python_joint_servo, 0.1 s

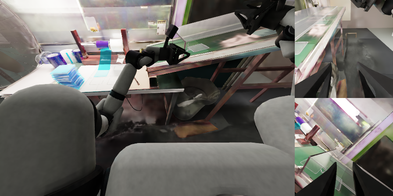R joints -6 46 42 -133 27 19 -41, 552 -300 521, 87 47 14, 24 -67 70, 28. L joints -23 12 -19 -122 28 42 -44, 530 -124 368, 17 -98 -4, -98 -17 0, 44. Torso joints 549. Base. Camera 64 58 547, 69 1 -72, 0 -100 -1
right.servo_j([-0.109, 0.809, 0.740, -2.320, 0.476, 0.332, -0.715])
right.gripper.move(0.028)
left.servo_j([-0.404, 0.206, -0.324, -2.130, 0.496, 0.735, -0.761])
left.gripper.move(0.044)
torso.move(0.549)
base.move(0.000, 0.000, 0.000)

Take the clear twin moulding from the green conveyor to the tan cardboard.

left.servo_j([-0.404, 0.206, -0.324, -2.130, 0.495, 0.735, -0.761])
left.gripper.move(0.045)
base.move(0.009, 0.004, -0.001)
